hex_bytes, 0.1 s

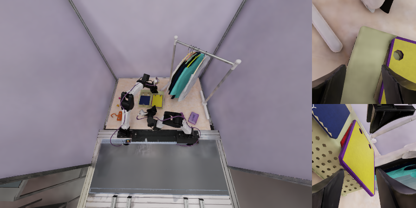R -57 850 414, -7 0 100, 50 -87 4, 50. L -13 842 627, 84 54 9, 16 -8 -98, 54. Camera 962, -3 88 47, 100 3 0

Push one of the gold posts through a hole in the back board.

80080080080080080073C7FF7FB80180080080064D
